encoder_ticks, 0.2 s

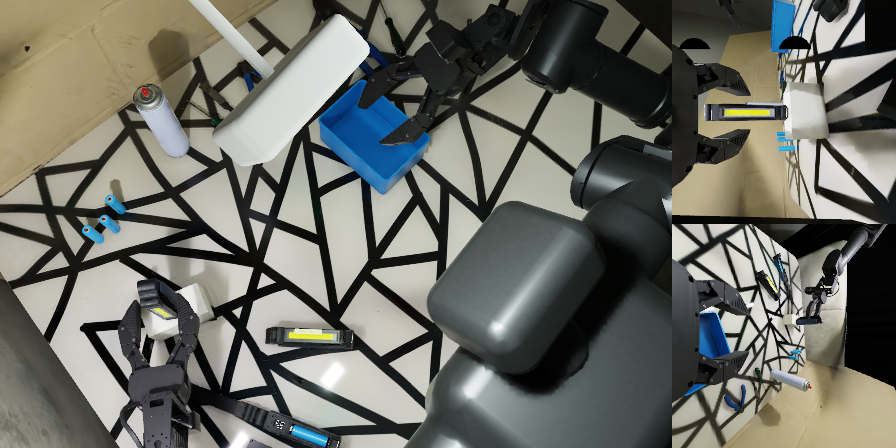R joints 22 -49 -26 -136 -28 43 62, 376 -214 225, 32 74 -59, 92 -39 0, 70. L joints -47 87 -86 -116 -117 20 1, 468 237 162, 72 -64 -26, 66 75 0, 66. Camera 130 190 1201, 18 -22 -96, -78 -63 0
2301,1492,1748,497,1727,2540,2758,70,1512,3038,1067,732,721,2272,2054,66

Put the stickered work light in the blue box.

2267,1496,1819,386,1707,2698,2638,70,1528,3116,1051,695,720,2316,2080,66
